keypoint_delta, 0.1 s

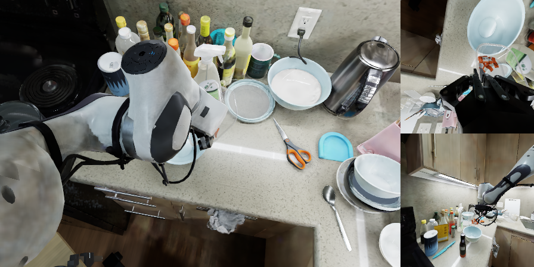R 26 599 300, 30 95 11, -21 -4 98, 7. Camera 805, 1 89 45, 100 -1 0

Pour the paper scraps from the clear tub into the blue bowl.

R463502491537483515540484501
